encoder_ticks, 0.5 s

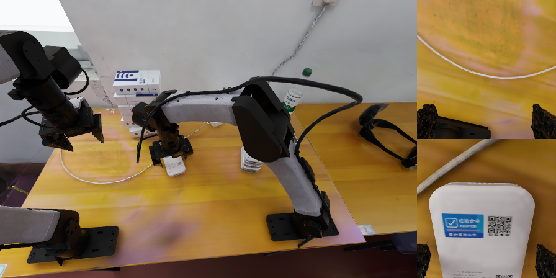R joints 58 133 108 -64 0 40, 238 71 19, 0 0 -100, 30 -95 0, 85. L joints -6 79 70 -81 1 -24, 218 290 161, 0 -1 -100, 31 -95 1, 76. Camera -90 2 553, 62 -10 -78, -8 -99 6
2705,3565,3277,1318,2052,2502,85,1984,2944,2846,1122,2055,1779,76

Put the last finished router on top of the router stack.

2706,3569,3281,1316,2053,2503,83,1984,2945,2846,1122,2055,1779,76
